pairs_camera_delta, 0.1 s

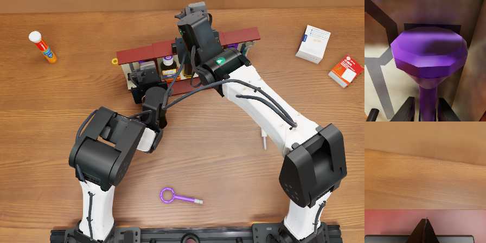R 25 -220 805, -15 -53 84, 98 -20 6, 0. L -109 -152 930, -22 -82 52, 97 -22 6, 21. Camera 919, 0 -32 -95

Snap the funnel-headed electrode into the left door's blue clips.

R: position x=+3 y=+1 z=+0 rotation rx=+0.2 ry=+1.4 rz=-0.1 | L: position x=+3 y=+31 z=-12 rotation rx=+0.6 ry=+0.5 rz=-0.8 grip=-1
